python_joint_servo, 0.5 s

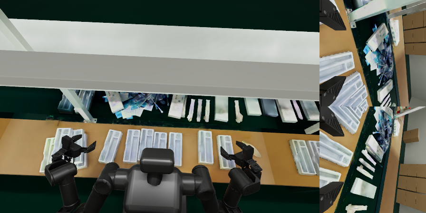R joints 26 -20 -76 -154 -1 75 94, 266 -449 254, 76 31 -58, 36 -93 -2, 108. L joints 39 25 79 -146 28 66 -70, 267 448 226, 74 -31 -60, -36 -93 4, 108. Camera -95 -16 1345, 49 1 -87, 5 -100 1
right.servo_j([0.446, -0.349, -1.326, -2.688, -0.010, 1.309, 1.649])
right.gripper.move(0.108)
left.servo_j([0.676, 0.434, 1.385, -2.543, 0.489, 1.144, -1.224])
left.gripper.move(0.108)

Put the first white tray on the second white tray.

left.servo_j([0.845, 0.445, 1.240, -2.601, 0.646, 1.077, -0.841])
